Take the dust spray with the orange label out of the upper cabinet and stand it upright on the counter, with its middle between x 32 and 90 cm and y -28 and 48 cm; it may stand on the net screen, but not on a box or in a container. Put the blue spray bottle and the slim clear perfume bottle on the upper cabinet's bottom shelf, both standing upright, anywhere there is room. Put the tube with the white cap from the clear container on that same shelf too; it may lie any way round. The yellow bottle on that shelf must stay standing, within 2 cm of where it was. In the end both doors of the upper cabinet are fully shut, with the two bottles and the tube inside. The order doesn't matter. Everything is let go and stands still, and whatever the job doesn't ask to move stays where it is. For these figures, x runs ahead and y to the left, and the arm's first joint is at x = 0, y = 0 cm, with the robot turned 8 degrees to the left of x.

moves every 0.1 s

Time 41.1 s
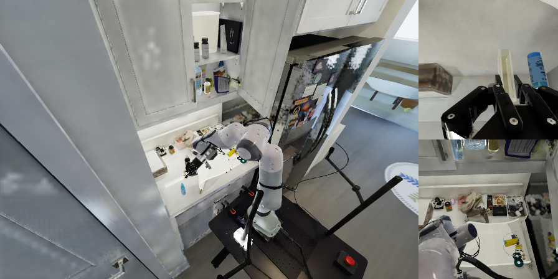C541 R453753437435566463549499413023e553629397

R510469499
R510485498
R509496498
R506499500
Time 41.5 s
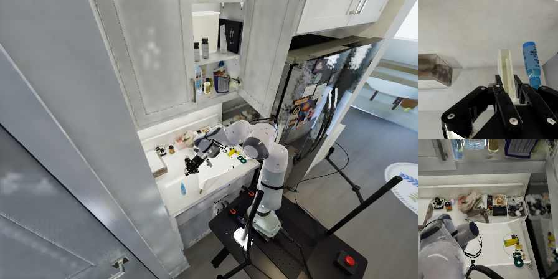C541 R455747436434565462549499413023e559626396

R502499502
R500498502
R498498501
hold
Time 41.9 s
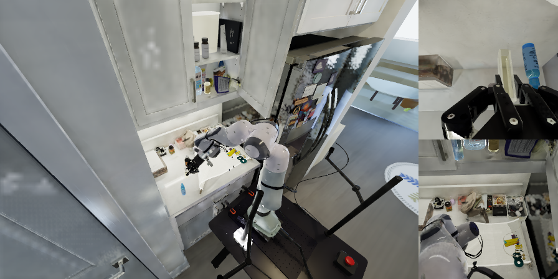C541 R456747437434566463549499413023e560626396

hold
hold
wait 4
R501479511
R503456521500502500490
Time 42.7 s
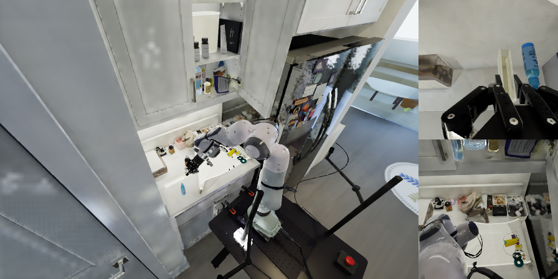C541 R456746437435567463549499413023e562625396

R506435532500505501490
R509422538500507502490
R514418538500509503490
R517420537499511502490
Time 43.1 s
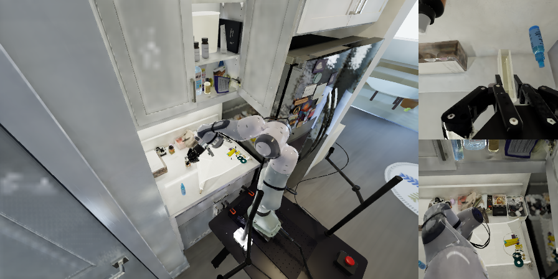C541 R458725448433567468543500410023e574623394

R520424535499513502490
R521428535499514501490
R523430535499516501490
R524431535499517500490
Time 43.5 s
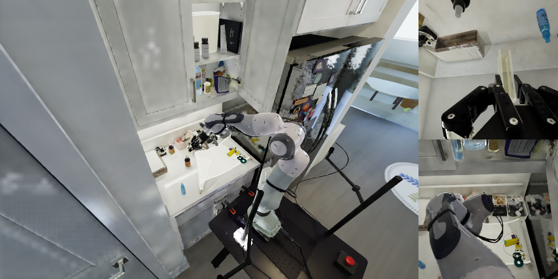C541 R464702459428566479528501404023e589622390

R525432535499519500490
R526433535499521500490
R527435535499523500490
R528436535499523500490
